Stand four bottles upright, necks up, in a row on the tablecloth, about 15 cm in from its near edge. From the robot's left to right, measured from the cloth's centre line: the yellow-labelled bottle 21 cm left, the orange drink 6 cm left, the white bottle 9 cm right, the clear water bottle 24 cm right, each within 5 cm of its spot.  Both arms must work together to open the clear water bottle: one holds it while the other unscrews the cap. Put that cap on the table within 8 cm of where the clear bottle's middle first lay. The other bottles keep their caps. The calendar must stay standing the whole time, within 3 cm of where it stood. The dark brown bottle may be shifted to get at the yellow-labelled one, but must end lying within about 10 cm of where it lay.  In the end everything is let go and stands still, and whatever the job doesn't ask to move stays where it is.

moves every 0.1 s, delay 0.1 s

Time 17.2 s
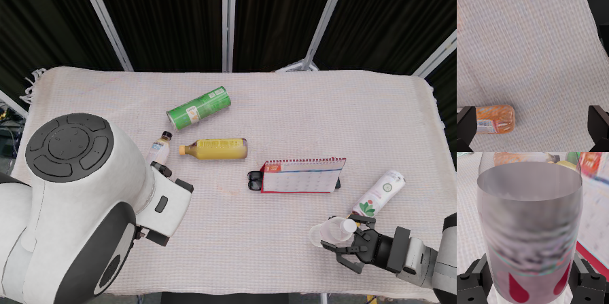C570 R565694269417537541544501590055e576561214 L467645273497600501456499410085e428560162

L547502503499519498500
L549501503498520498500
L545501503498518498500
L548501503498519498500
L550502503498521498500
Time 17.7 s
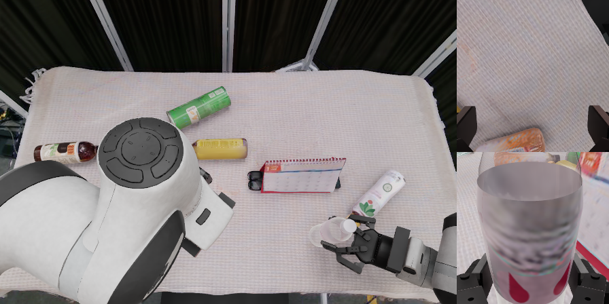C570 R565694269417537540544501590055e576561214 L482645272497600501437499422085e428558167

L546502502499519498500
L548503502498519498500
L550503502498520498500
L546503502498518498500
L549504502498519499500
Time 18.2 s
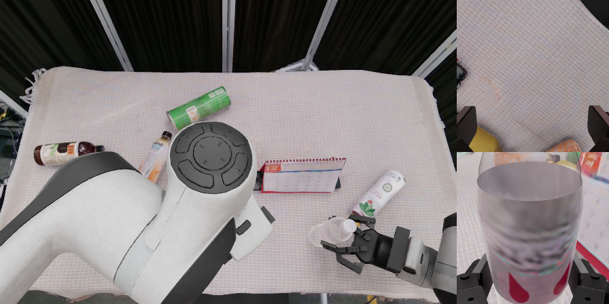C570 R565694269417537540544501590055e576561214 L497645271498600501420499439085e430555175

L551505502498520499500
L547505502498518499500
L549507502498519498500
L550508502498520498500
L545507502498518499500
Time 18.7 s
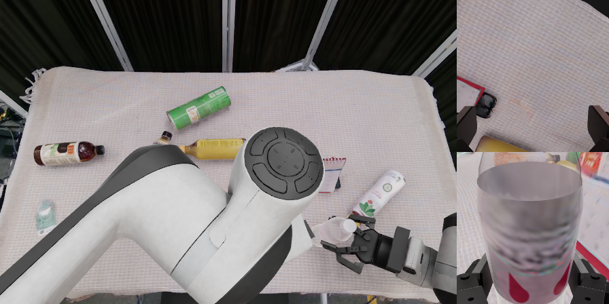C570 R565694269417537540544501590055e576561214 L512646270498600501409499459085e435554183

L548508502498519499467
L550508502499521499467
L546508503499519499470
L547508504499520500479
L549509504499521500488
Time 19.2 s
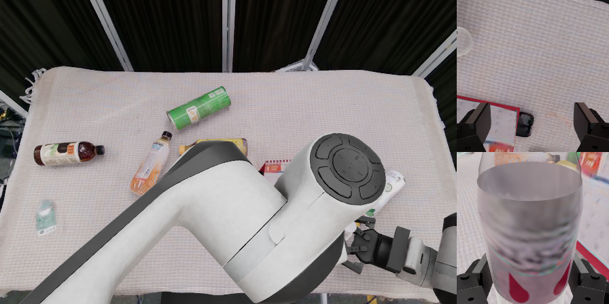C570 R565694269417537540544501590055e576561214 L528648269500600500402500481060e441553191

L544508506500519500500
L547508506500520501500
L549509506500521501500
L545508505500519501500
L547509505500520501500
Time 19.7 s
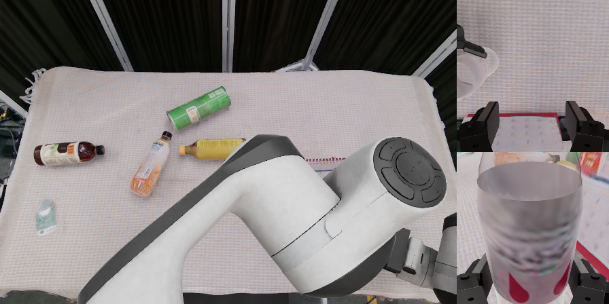C570 R565694269417537540544501590055e576561214 L543649268500600500400500504052e448554200

L546509505500519501500
L544508505500519500500
L533507505500514501500
L528506505500512501500
L524505505500511501500
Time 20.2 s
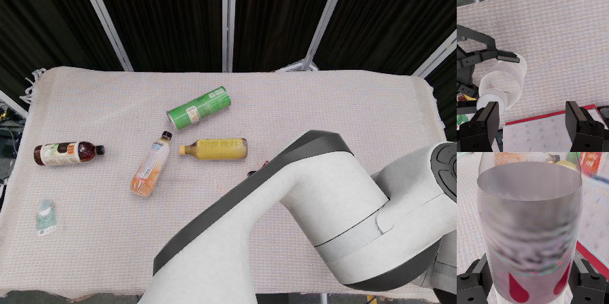C570 R565694269417537540544501590055e576561214 L556651267501600500403501523052e456557208

L522504504500510501500
L521504503500509501500
L518504502500508502500
L516504502500508502500
L514504502500507502500
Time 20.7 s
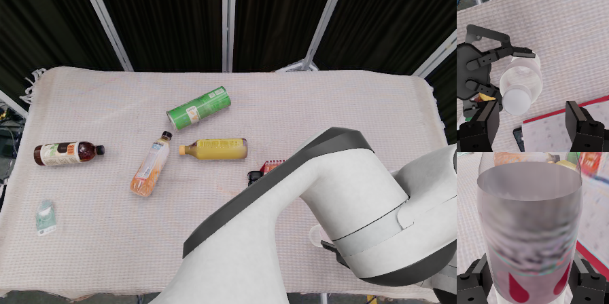C570 R565694269417537540544501590055e576561214 L563652267502600500405502532052e460559211

L513504502500507502500
L513504502500507502500
L510503502500506502500
L507503501500504502500
L504502501500503503500
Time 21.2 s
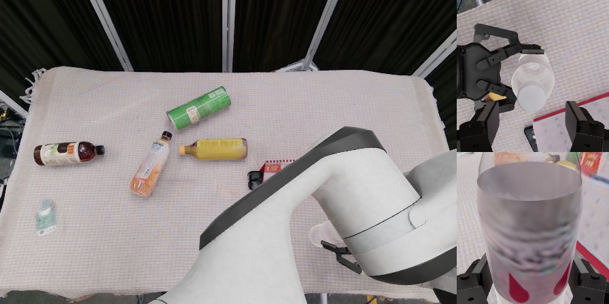C570 R565694269417537540544501590055e576561214 L567653267502600500407502537052e462560213

L503502501500503503500
L503502502500503503500
L503502502500502502500
L503502501
L502502501
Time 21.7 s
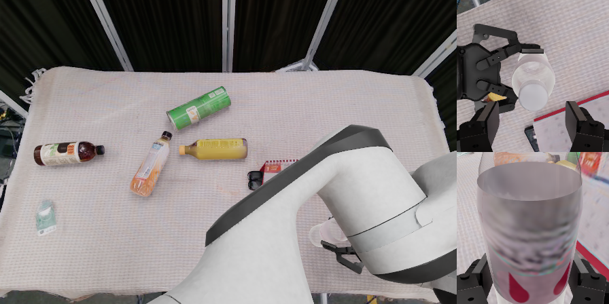C570 R565694269417537540544501590055e576561214 L567653267501600500408501539052e463561214

hold
hold
hold
hold
hold
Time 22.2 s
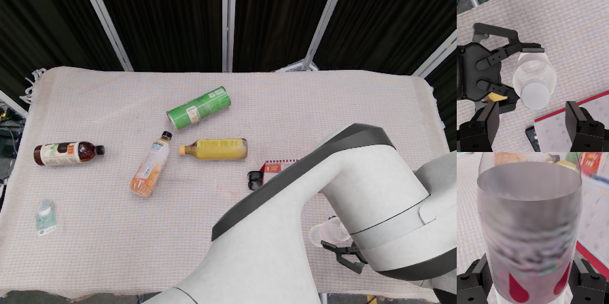C570 R565694269417537540544501590055e576561214 L568653268500600500408500539052e464561215

L498509499
L497520499
L497525499
L497528499
L499524499
L499519499
L499513500
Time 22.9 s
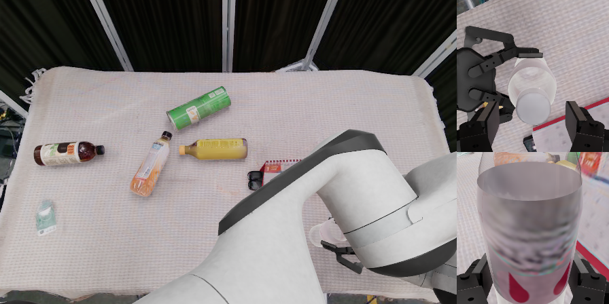C570 R565694269417537540544501590055e576561214 L567660267498600498408499540052e465562217

L499509500
L499506500502499498460
L499505500502499498460
L499505500502499498460
L499505500502499498460
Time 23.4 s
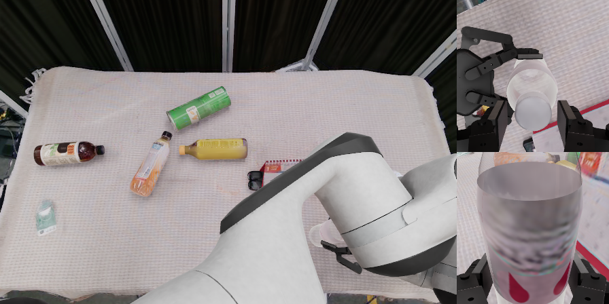C570 R565694269417537540544501590055e576561214 L567662267498600498409499540035e465563217

L499505500502499498469
L499504500501499498473
L498504500501475499473
R498499501 L498502500501451499473
R498499501 L498502501501435499490
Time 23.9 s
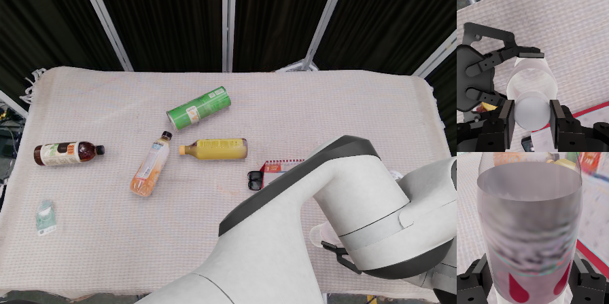C570 R565694268417538541544501590055e576561215 L567662267499600500405500531027e465562217

R498498501 L499501500500447499490
R499498501 L499501500500443499490
R499498500 L499501500499435499490
L499501500499428499490
L499501500498444499490
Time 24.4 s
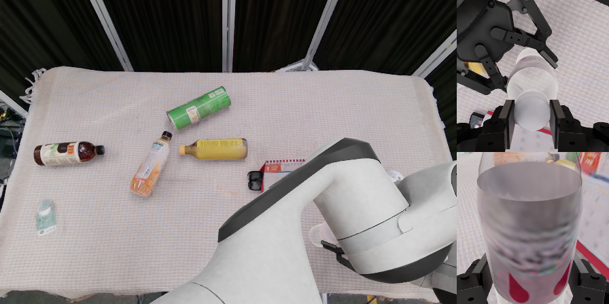C570 R565694269417538541544501590055e576561215 L567662267500600502410500457027e465562215

L500500499498442499490
L500500499498435499490
L500500499498428499490
R498499499 L500501499498444499490
R498499499 L499502499497441499490
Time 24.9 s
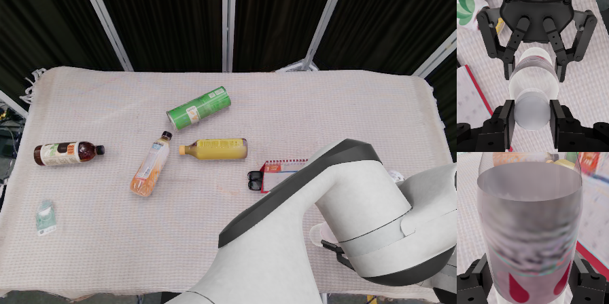C570 R565694269417538541544500590055e576561215 L567661268500600503473503404027e465562214

R498499499 L500503499497434499490
R498499499 L500504499497428499490
R499499499 L500504499497444499490
R499499499 L500503499497442499490
R499499499 L500503499497435499490
